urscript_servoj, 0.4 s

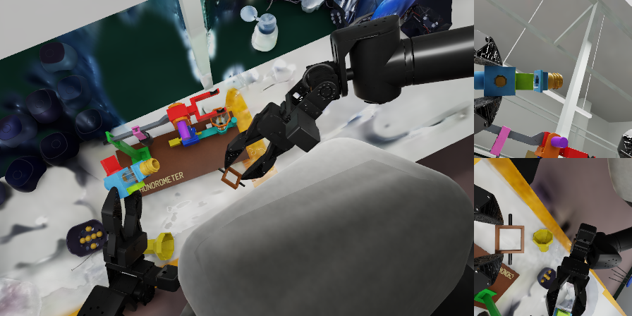R joints -91 -58 118 -122 -24 -14 37, 247 0 212, -29 74 -60, 73 58 37, 37. L joints 42 29 1 -105 -66 -27 62, 285 229 248, 79 -34 51, 34 -45 -82, 36. Camera 145 34 873, 19 -7 -98, -34 -94 0
servoj([-1.5827, -1.0156, 2.0552, -2.1233, -0.4236, -0.2372, 0.6436]) # right
rq_move(152) # right
servoj([0.7385, 0.5084, 0.0154, -1.8333, -1.1438, -0.4720, 1.0791]) # left
rq_move(156) # left

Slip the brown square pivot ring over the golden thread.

servoj([-1.5197, -0.9890, 1.9925, -2.1265, -0.6006, -0.2365, 0.4606]) # right
rq_move(255) # right
rq_move(255) # left
